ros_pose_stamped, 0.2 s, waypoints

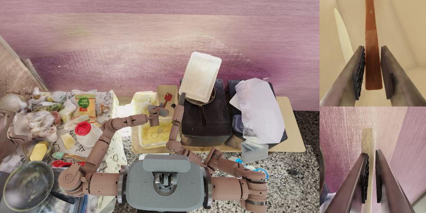R 553 -109 471, 94 -23 24, -23 9 97, 7. L 627 22 116, 49 -18 -85, -34 -94 1, 19. Camera -94 19 1506, 48 2 -88, 3 -100 0
right_pose: {position: {x: 0.5527, y: -0.1094, z: 0.4707}, orientation: {x: 0.478, y: 0.389, z: 0.476, w: 0.628}}
right_gripper: {position: 0.0066}
left_pose: {position: {x: 0.6269, y: 0.0222, z: 0.1161}, orientation: {x: 0.949, y: -0.165, z: 0.265, w: 0.051}}
left_gripper: {position: 0.0186}

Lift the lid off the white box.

right_pose: {position: {x: 0.5533, y: -0.1112, z: 0.4718}, orientation: {x: 0.478, y: 0.388, z: 0.475, w: 0.629}}
right_gripper: {position: 0.0000}
left_pose: {position: {x: 0.6274, y: 0.0204, z: 0.0985}, orientation: {x: 0.958, y: -0.159, z: 0.236, w: 0.046}}
left_gripper: {position: 0.0339}
